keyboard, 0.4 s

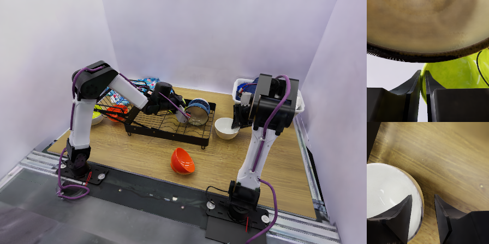R 256 605 690, -31 75 58, 95 19 26, 35. L -12 546 835, 66 38 65, -42 90 -9, 8. Camera 652, 0 65 76, 100 0 0

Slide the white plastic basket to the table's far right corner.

L> x8
